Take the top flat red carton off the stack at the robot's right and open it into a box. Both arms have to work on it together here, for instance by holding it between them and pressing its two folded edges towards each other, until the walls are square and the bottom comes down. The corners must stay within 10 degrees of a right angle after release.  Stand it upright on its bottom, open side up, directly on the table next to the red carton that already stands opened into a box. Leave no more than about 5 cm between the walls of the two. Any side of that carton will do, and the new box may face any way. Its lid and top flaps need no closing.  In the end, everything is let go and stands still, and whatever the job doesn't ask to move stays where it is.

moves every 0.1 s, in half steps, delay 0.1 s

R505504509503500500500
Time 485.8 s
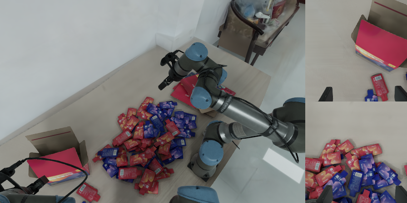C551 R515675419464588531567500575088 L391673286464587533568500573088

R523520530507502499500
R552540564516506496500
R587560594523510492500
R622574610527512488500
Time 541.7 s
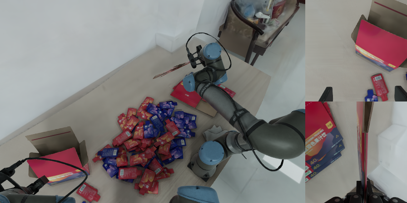C551 R573674478506568573458435563007 L391673286464587533568500573088

R495438433499492479493
R503444439501492480493
R505450446501494483493
R509456454502494485493
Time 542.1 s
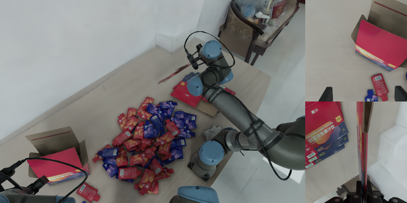C551 R572663466512567573446442562007 L391673286464587533568500573088

R508464462502496487493
R511470471502496490493
R508478479502496493493
R505486487
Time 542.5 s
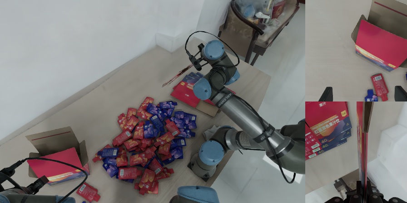C551 R574657459515565574440446559007 L391673286464587533568500573088

R502492496
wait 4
R493500498499500501493
R473500495493500507493
R447502487485502514493
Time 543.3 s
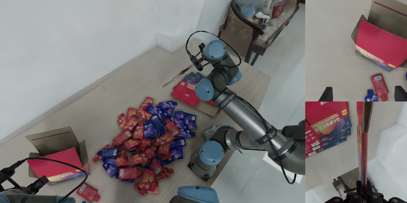C551 R574656458514565574439447559007 L391673286464587533568500573088

R419502477477502519493
R399502463470506523493
R390502447462510524493
R388500427457516524493
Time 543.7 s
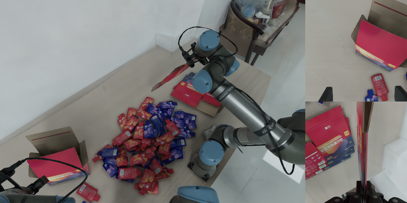C551 R559656453507577563447450568007 L391673286464587533568500573088

R394496410453520520493
R402490395451526515493
R418486385452530510493
R432480380455532504493
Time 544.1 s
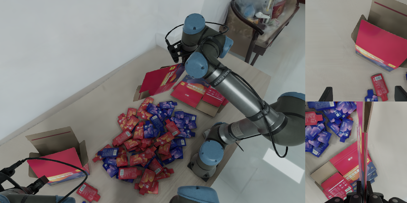C551 R540655436504593537463467587007 L391673286464587533568500573088

R447476382458534499493
R460474393463532493493
R473474407469528490493
R484478430478522491493
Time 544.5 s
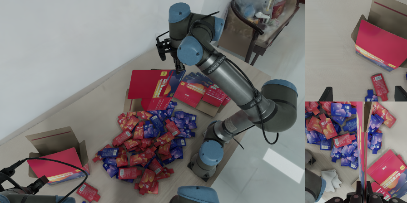C551 R531651415510599510483492598007 L391673286464587533568500573088

R492486456488514493493
R496494481494506497493
R500500494
hold
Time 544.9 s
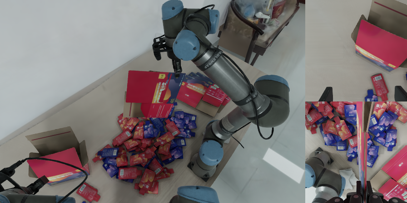C551 R529648408514599501491500600007 L391673286464587533568500573088

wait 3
L500500506500500497500
L502498523505502490500
L507498548511504476500
L513496575517504465500
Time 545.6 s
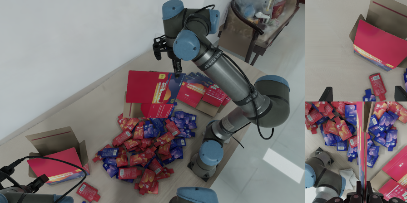C551 R529648408514599501491500600007 L392673288468588534568497573088

L519494597519504453500
L529492618518504443500
L538492634515504431500
L549492649510504423500
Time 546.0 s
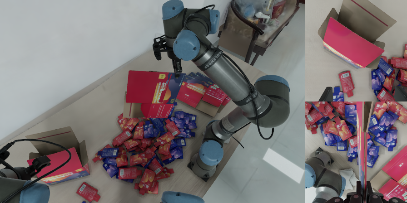C551 R529648408514599501491500600007 L396671306497589545565468569088

L560492660503502415500
L571494667493500411500
L582498673482498407500
L592502674472498408500
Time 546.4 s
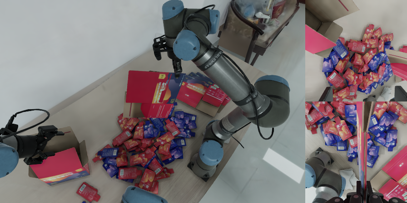C551 R529648408514599501491500600007 L407670336544578545539439569088

L602510676462498412500
L609518672453498418500
L615528664446498425500
L618536653441498432500
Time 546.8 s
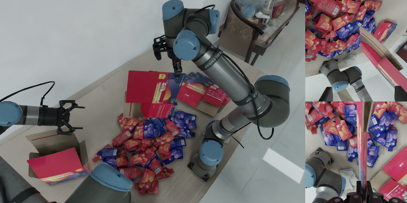C551 R529648408514599501491500600007 L426672367580552530504446584088

L618542638440500441500
L613546621442502450500
L606546601448502459500
L591542579454502469500
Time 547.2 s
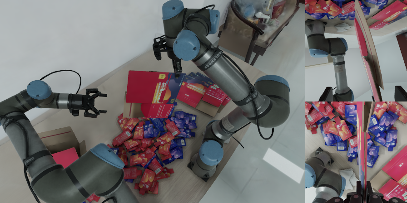C551 R529648408514599501491500600007 L447679392595528515490482598088

L570534558467502479500
L544522535478502488500
L519512515492500494500
L504504504
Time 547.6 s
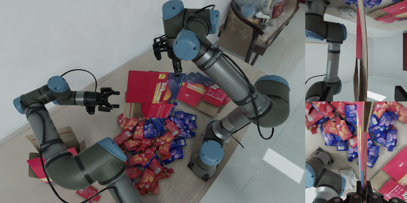C551 R529648408514599501491500600007 L459685402598517509490503599088

hold
hold
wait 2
L510504502
L521510502
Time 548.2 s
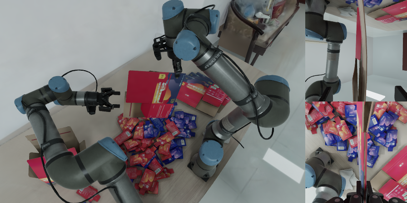C551 R529648408514599501491500600007 L459685402598517510490503599088

L530516502
L531516501
L528516501
L528514501
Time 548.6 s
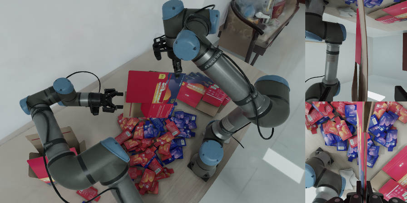C551 R529648408514599501491500600007 L463688402598517510490503599088

L527514502
L523510501
L520510501
L518510499
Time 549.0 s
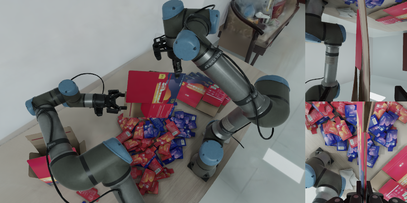C551 R529648408514599501491500600007 L468691403598517510490503599088

L520510501
L520508501
L517508501
L514508500
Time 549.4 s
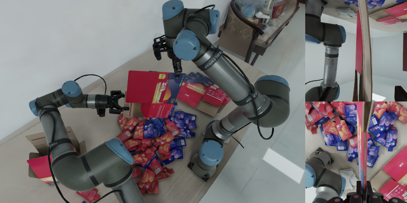C551 R529648408514599501491500600007 L471692403598517510490503599088

L513506502
L513504502
L513504499
L510504499
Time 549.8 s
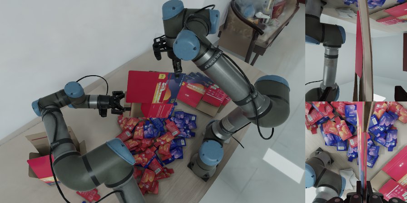C551 R529648408514599501491500600007 L473694403598517510490503599088

L510504499
L508504500
L508504500
L508502500
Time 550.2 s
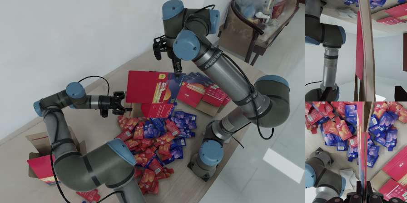C551 R529648408514599501491500600007 L474694403598517510490503599088

L508502500
L507502499
L506502500
L506502500
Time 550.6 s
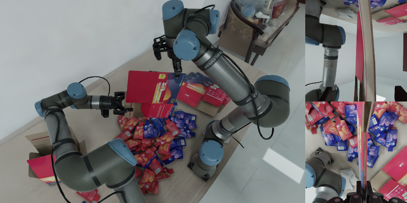C551 R529648408514599501491500600007 L475695403598517510490503599088

L507502499
L507504499
L507502499
L507502502
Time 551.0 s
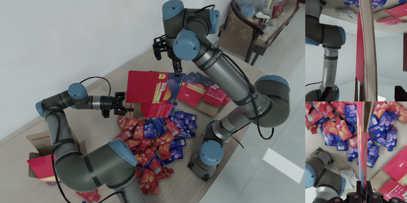C551 R529648408514599501491500600007 L476696403598517510490503599088

L506502500
L506502500
L504502499
L504500499
